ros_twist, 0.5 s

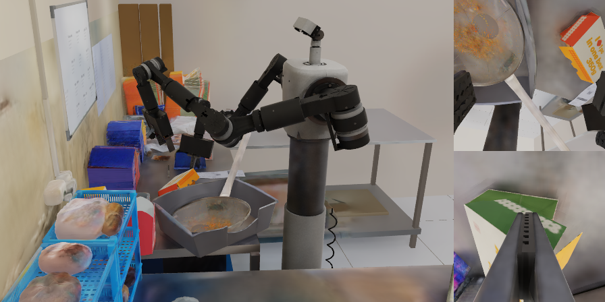R 480 -189 107, 23 12 -97, -92 35 -17, 0. L 578 114 324, -28 -14 -95, 43 -90 0, 80. Camera 513 1715 877, -9 -93 -34, -99 10 0

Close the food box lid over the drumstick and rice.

right_twist: {linear: {x: -0.008, y: 0.017, z: -0.044}, angular: {x: -0.10, y: 0.12, z: 0.02}}
right_gripper: {position: 0.000}
left_twist: {linear: {x: 0.000, y: 0.000, z: 0.000}, angular: {x: 0.00, y: 0.00, z: 0.00}}
left_gripper: {position: 0.080}
